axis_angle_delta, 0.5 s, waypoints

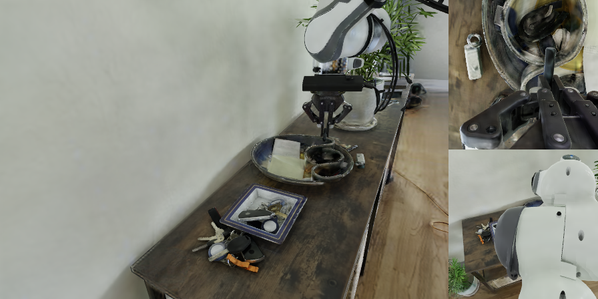R 603 -336 92, -1 -1 -100, 97 24 -1, 10. Camera 400 420 427, 54 -71 -45, -82 -57 -8

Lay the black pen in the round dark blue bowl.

position: 6.8 3.3 -0.5; rotation: 0.08 -0.03 -1.00 4.6; gripper: 0.0
